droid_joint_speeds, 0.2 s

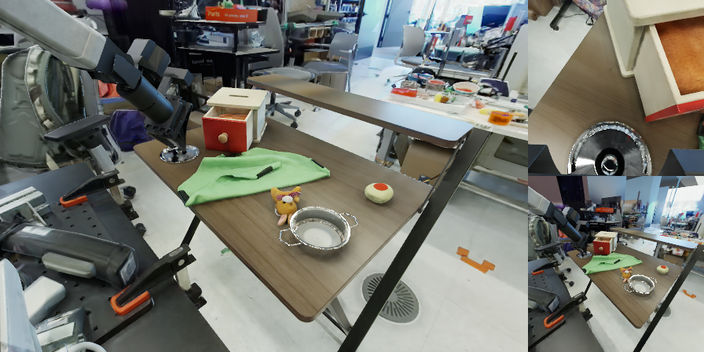R joints 23 135 96 -10 0 0, 516 219 26, 60 25 -76, 39 -92 0, 35. Camera 280 -365 330, 57 61 -55, 74 -67 3

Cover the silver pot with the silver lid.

[-0.01, 0.14, 0.00, -0.01, -0.01, 0.02, 0.50]
